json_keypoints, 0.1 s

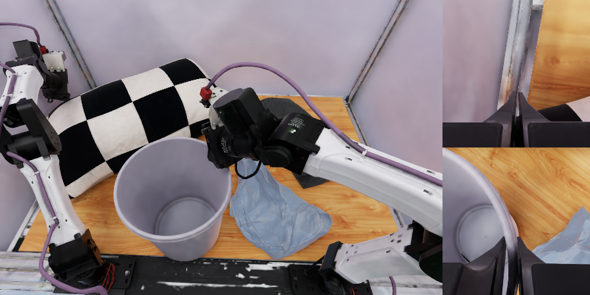R 221 4 251, 55 55 -62, 64 -76 -11, 11. L 554 562 131, 66 17 -73, 15 -98 -9, 0. Camera -124 -25 712, 62 1 -78, 3 -100 1
{"right": {"points": [154.7, -62.2, 326.4, 210.8, 16.0, 253.1, 230.5, -7.3, 249.7]}, "left": {"points": [474.7, 541.6, 218.9, 555.2, 552.2, 129.9, 552.1, 571.8, 131.7]}}

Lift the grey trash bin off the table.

{"right": {"points": [148.2, -71.8, 353.0, 211.3, 5.9, 286.0, 224.1, -9.2, 283.4]}, "left": {"points": [471.1, 537.0, 217.6, 550.2, 546.3, 127.3, 547.2, 566.0, 129.0]}}
